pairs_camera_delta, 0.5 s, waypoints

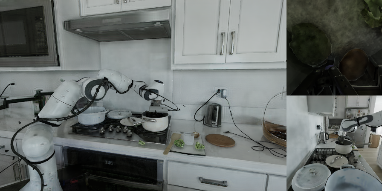R 79 211 1194, -9 91 41, -99 -5 -9, 47. Camera 476, -1 -99 -16

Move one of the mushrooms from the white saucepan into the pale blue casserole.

position x=-1 y=-1 z=-1 rotation rx=-0.1 ry=+0.1 rz=-0.1 grip=-8
